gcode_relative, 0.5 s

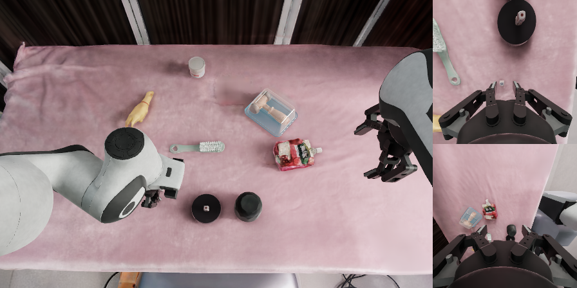R 444 -334 269, 0 26 -97, -100 -1 0, 85. L 443 132 32, 0 1 -100, -98 20 0, 40. Camera 224 -40 862, 39 1 -92, -3 -100 -2

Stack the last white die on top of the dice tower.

T1 G91 G1 X0.0 Y0.0 Z0.0 A0.0 B0.0 C0.0 S85.0
T2 G91 G1 X-0.5 Y-0.2 Z0.1 A-0.1 B0.0 C0.3 S0.4
